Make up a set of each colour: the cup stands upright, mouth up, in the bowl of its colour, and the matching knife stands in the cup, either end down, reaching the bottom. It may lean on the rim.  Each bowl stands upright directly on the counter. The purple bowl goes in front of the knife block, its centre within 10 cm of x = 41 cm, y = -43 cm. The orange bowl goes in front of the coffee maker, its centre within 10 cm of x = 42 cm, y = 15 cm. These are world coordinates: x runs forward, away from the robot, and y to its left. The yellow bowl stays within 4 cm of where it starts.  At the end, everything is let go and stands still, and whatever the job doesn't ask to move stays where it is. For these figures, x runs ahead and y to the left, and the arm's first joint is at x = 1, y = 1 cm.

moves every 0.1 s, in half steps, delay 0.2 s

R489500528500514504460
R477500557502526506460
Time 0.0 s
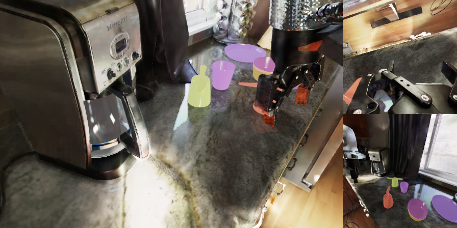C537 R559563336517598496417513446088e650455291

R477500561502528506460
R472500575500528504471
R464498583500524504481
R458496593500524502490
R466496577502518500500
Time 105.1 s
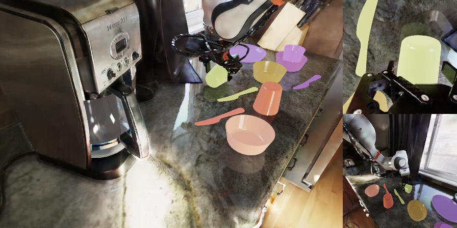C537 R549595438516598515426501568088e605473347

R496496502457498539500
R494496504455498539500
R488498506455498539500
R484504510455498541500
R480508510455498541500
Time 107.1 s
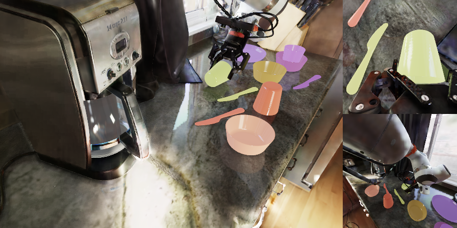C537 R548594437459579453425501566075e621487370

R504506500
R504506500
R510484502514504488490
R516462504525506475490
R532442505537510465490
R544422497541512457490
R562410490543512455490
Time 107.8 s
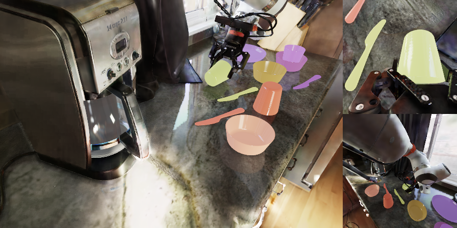C537 R549594440462583458426500567075e620485368

R578408488543514455490
R594416488543514455490
R604424487543514457490
R606432487541514457490
R606438487541514459490
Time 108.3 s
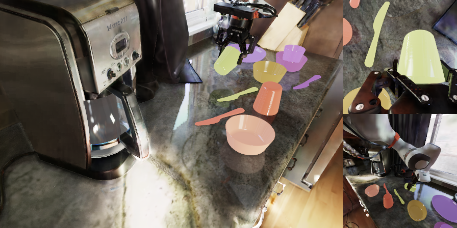C537 R559582443485597483430501571075e619472355

R578452484531512469490
R576458484531510471490
R580460490533510467490
R564466488527508475490
R564466488529508473490
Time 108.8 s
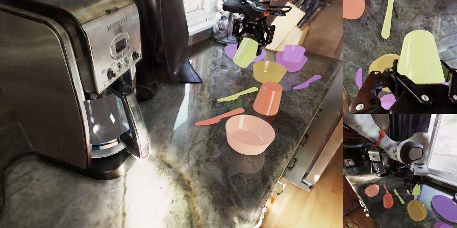C537 R574575445506600501434503575075e621465344

R568466490531508469490
R554470489527506475490
R550474489527506475490
R548476489529506475490
R544478491527506475490
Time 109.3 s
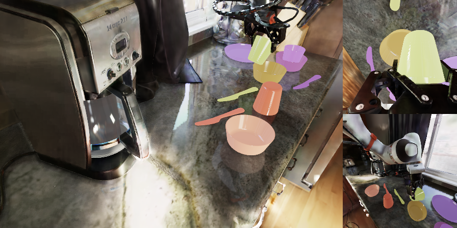C537 R588572447528595517439504579075e623462339

R538484487525506475490
R532484485523504477490
R528486485523504477490
R524486485520504480490
R518490486520504480490
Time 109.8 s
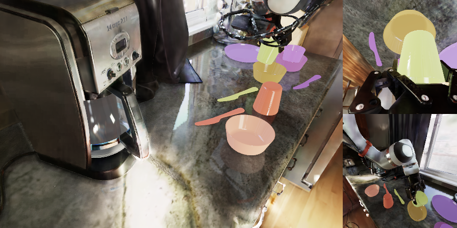C537 R596572449543586528442502582075e622461338

R514494488521504477490
R510500492521504475490
R506502492519504478490
R500500494516502484490
R498494496512500492490
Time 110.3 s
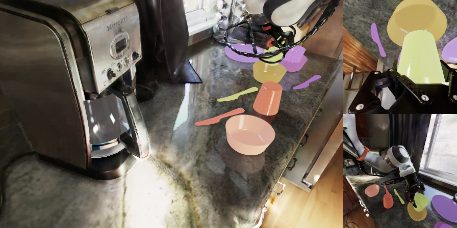C537 R600572448556575535445502584075e620462338

R496488498508500496490
R496484500506498498490
R496482500506498498490
R494484498506498498490
R494486496
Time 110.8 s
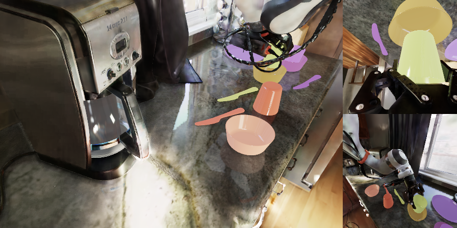C537 R601574447560571536447502585075e618463339

R496488494
R498490494
R500492496
R502496496
R502500496
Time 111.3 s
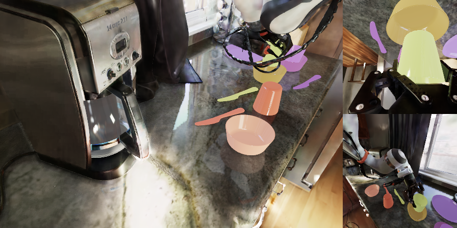C537 R600572448560570538446500584075e618463339

R502502496
R504504496
R504504496
R504502498
hold
hold
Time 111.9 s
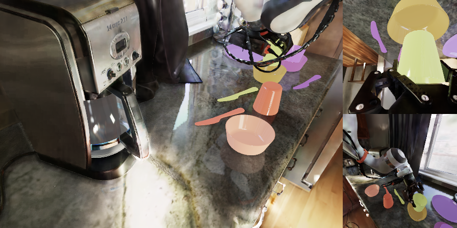C537 R600572447560570538446500584075e619462338

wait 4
R496532500496502498490
R494562498492504494490
R494572500490504492490
R492576502492504494490
R492568508496504496490
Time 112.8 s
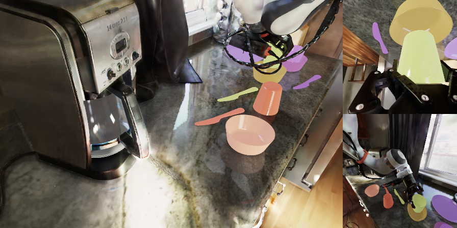C537 R600574446561570537446502584075e618463339

R490552514
R488540518
R486530520
R486524520
R488520520
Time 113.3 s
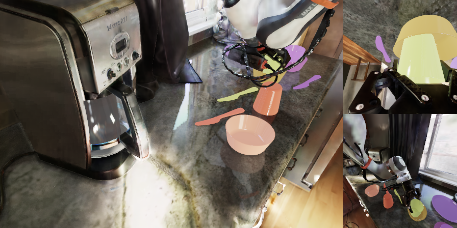C537 R601584444564569534448506585075e615466343

R488518520
R488516518
R488516518
R488514518500500502514
R488514518500500502514
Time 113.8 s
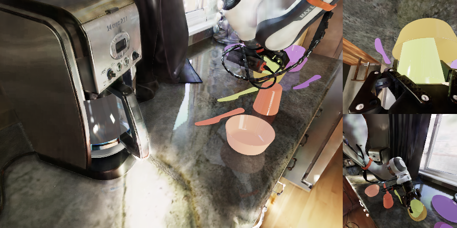C537 R601585444564569534448506585075e614467344

R492512516500502500514
R496510512500502500507
R500508508
R502502502
hold
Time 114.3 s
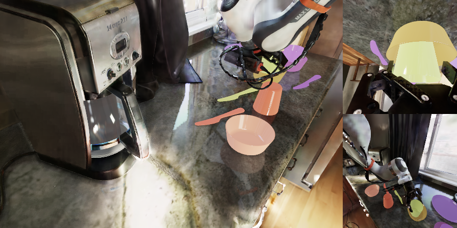C537 R599587447563569534448506585088e613468346

R500496496
R500498494
R500498494
R500498494
R488476488
R478454481
R465424475
R459400467
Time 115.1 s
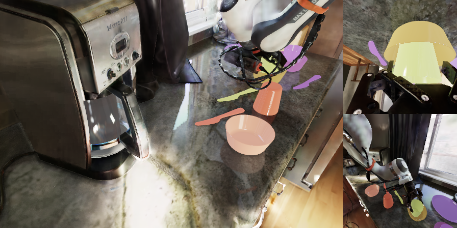C537 R599587448563570534448505585088e613469346

R467412465488498512500
R477434465479498527500
R495458462471498537500
R501474462469498543500
R505488452469496547500
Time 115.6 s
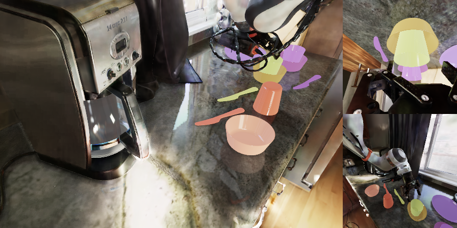C537 R591574444557576530449504586088e616464340

R503494440471496547500
R500498428471494547500
R498500418471494547500
R498502414471494549500
R498504412473496549500
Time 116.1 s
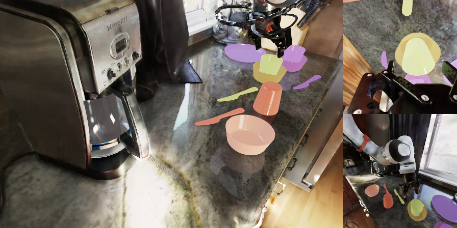C537 R590573437531594513449505586088e624459335

R502506410473496549500
R504508410475496547500
R504508412475496547500
R506510414475496547500
R506508416475496549500
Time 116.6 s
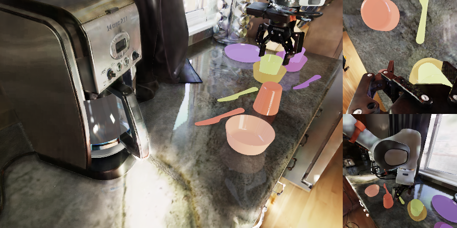C537 R588575425503600496448505585088e630456329

R506508420475496547500
R508502436481496534500
R507500442483496530500
R503496446483496528500
R501496448481498528500
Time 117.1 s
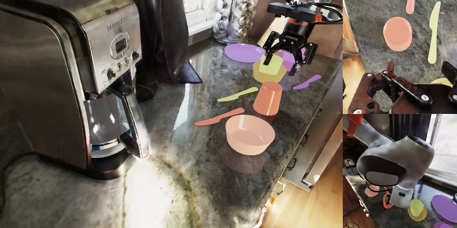C537 R587578413472594480447502585088e635455326

R503494458485498522500
R505496464487498522500
R503498466485496524500
R503500464483496528500
R505502470483498524500
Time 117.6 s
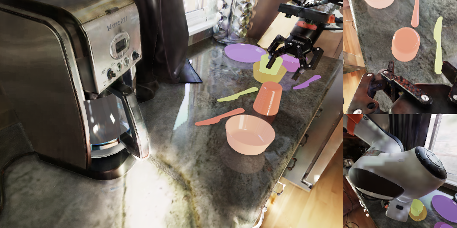C537 R587578407458587473447501585088e636455326

R503504474479498531500
R501504476475498539500
R502504484481498530500
R504504496486498518500
R502502500492496510500
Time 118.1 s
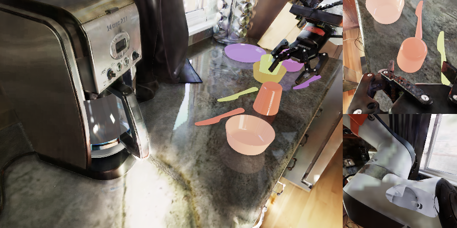C537 R586578402445575465447500585088e636456329

R496496498494496506500
R496494498496496504500
R498494496
R500496498
hold
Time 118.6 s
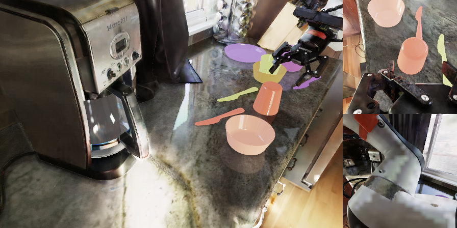C537 R587579402439569461446500584088e635457333

hold
hold
hold
hold
hold
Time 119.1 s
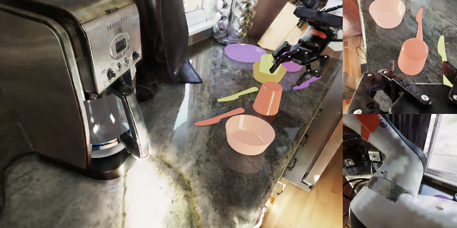C537 R587578402439568460446501584088e635458334

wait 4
R482520486
R461538475
R445558465
R455556469
R461556471
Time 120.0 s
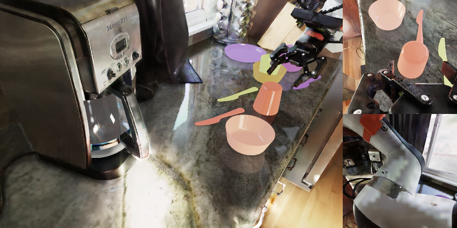C537 R584580400439567459445501584088e634458335

R467552475
R474542481
R480536482
R488524488
R494518492
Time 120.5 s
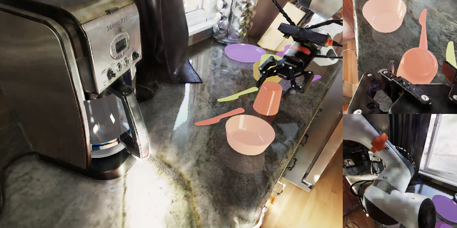C537 R577587396439567458445502583088e631459338

R500512496504504498500
R500512496504504498500
R502510496
R502510496
R502508494504502498460
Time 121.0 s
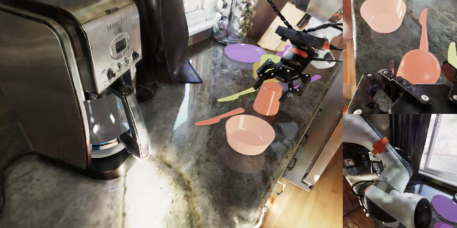C537 R575590395439567458445502584088e630460338

R500504496504500498460
R500498496502500500460
R502494500502500500460
R504492500500500500460
R504494500500500500460
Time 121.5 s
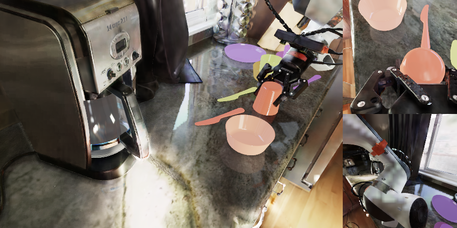C537 R575592394439568460445501584067e630460338

R502494498500500500460
R500496498
R500496498
hold
hold
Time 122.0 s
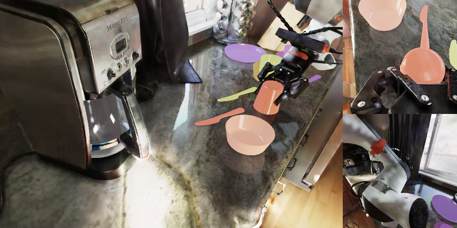C537 R575591394439569460446500584067e630459337

R498484502508498488490
R498468504515494474490
R492458510523492461490
R482450514529494457490
R473456523531494455490
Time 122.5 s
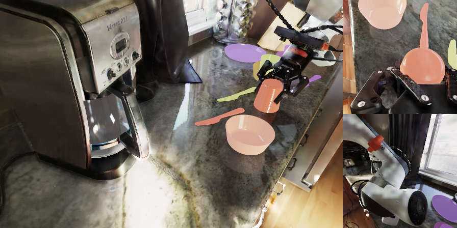C537 R575589395444574462444500583067e631458334

R471466527531494455490
R469478537531494455490
R463488545531494457490
R455496555531494457490
R450500563531494457490
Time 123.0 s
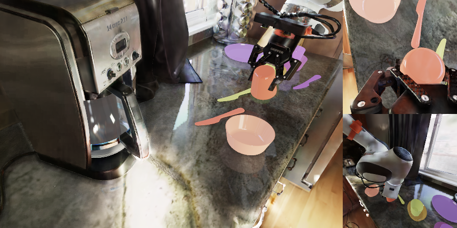C537 R570582399469592477439499579067e632455324

R444508569531494457490
R438518576531496459490
R434528580531496459490
R432534582531494459490
R430538580533494459490
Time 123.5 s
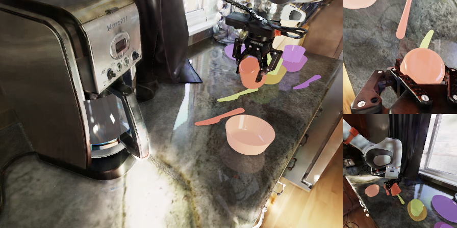C537 R563579408495600497435499576067e627456325

R430540580533494459490
R434542576533494459490
R438542574533494459490
R446542569533496459490
R452542565533496461490
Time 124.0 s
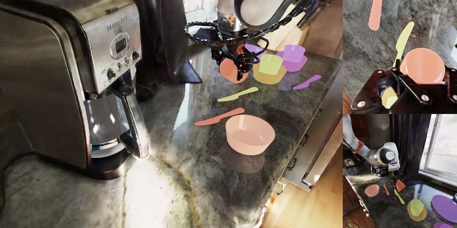C537 R552583419518596520431498572067e616461333

R463534553525498469490
R469532547525498469490
R475530545525496469490
R477528541525496471490
R477530533525496473490
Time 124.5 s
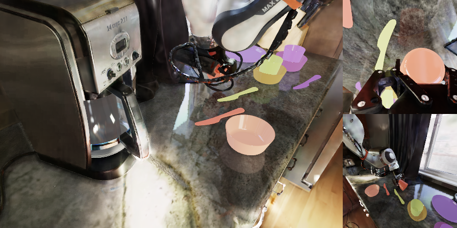C537 R546588426535586537428499570067e603469338

R481530528527496473490
R483528524527496471490
R486528520520498480490
R486530518514498486490
R488526518508500492490
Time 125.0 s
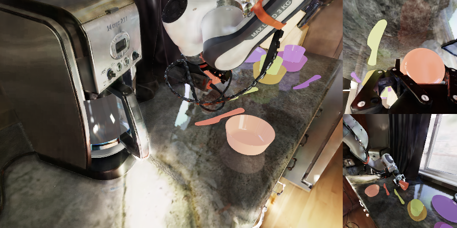C537 R544591429545574550426499567067e596474338

R492520520506500492490
R492516518504500494490
R492514514504500494490
R492514512504500494490
R492514510504500494490
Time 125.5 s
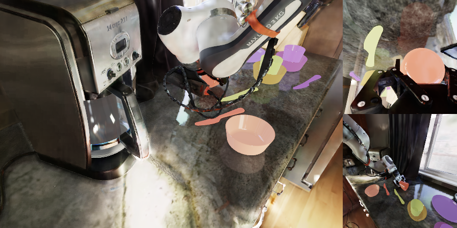C537 R544593430547571552426499567067e593476338

R492514510504500494490
R492514508
R492512506
R494506502
hold
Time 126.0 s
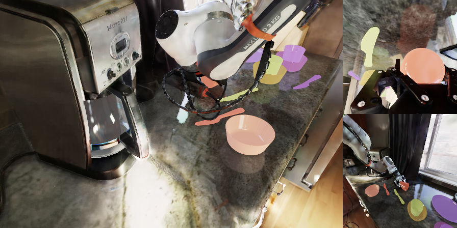C537 R543594431548570553426500567067e591478339

hold
R500496498
R502496498
R504498498
R504498498
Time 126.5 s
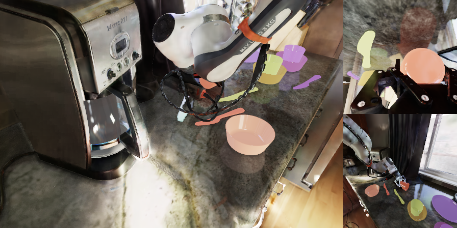C537 R542595431549569554426500568067e590480339

R504498498
R504498498
R504498498
R504498498
R504498498
R504498496
R502498496
R502498496
R502498496
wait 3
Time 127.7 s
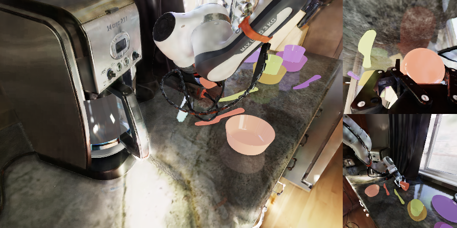C537 R543595431549569554426500568067e590479339

hold
hold
hold
R500502502500498500522
R500502502500498500522
R498502502500498500522
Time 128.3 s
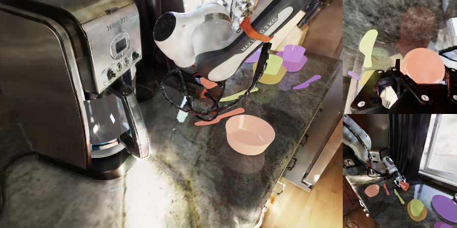C537 R543595431549569553426500568067e590479339

R498502500500500500514
R498502500498500500505
hold
hold
hold
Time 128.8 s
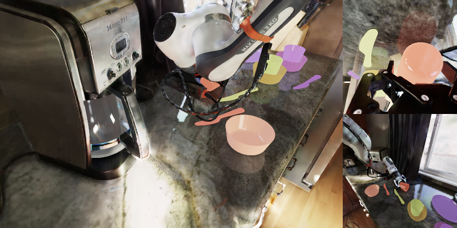C537 R543595431549569554426500567088e591479339

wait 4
R498502500486500512500
R498504500475500525500
R500500502465500533500
R508494502461500537500
R512492496459500537500
R510494490459500537500
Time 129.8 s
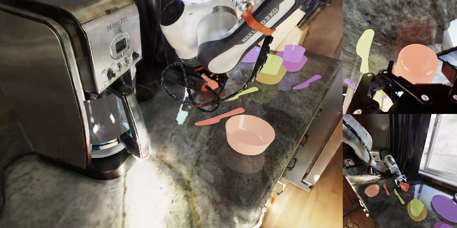C537 R541596432540580545426500567088e594477342

R508498486457500537500
R506500486457500537500
R506502488459500537500
R508502492459500537500
R508504492459500537500
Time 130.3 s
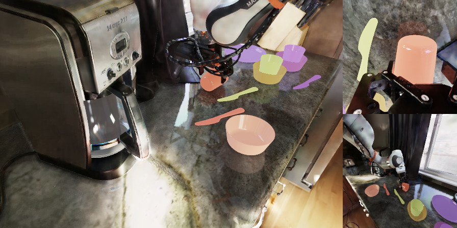C537 R542595433519596520426500567088e605473347

R506502492459500537500
R502502496459500537500
R500502496457500535500
R498504496455500535500
R494508500455498535500
